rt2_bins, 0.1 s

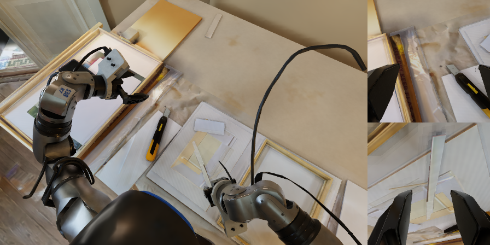R 205 -39 55, 17 25 -95, -80 60 1, 39. L 299 271 156, 74 -31 -60, -38 -92 1, 82. Camera 105 -8 606, 35 23 -91, 56 -83 0

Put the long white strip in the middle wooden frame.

0 128 128 128 128 128 128 128 128 128 128 128 128 128 0
